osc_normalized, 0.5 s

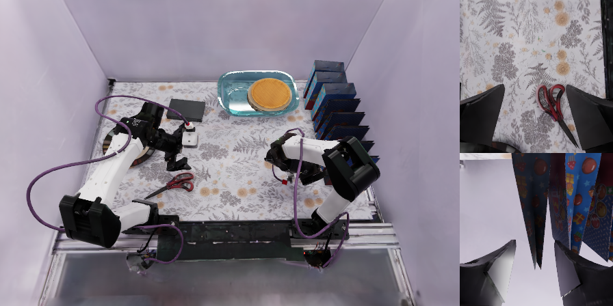R 195 -335 137, 15 -84 -52, 99 14 5, 52. L 193 158 192, 8 -77 -63, -99 1 -13, 88. Camera -220 27 942, 49 0 -87, 2 -100 1

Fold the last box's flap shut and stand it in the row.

[0.000, 0.172, 0.065, 0.001, -0.109, 0.185, -0.14, 0.001, 0.000, 0.002, 0.000, 0.000, 0.000, -0.92]
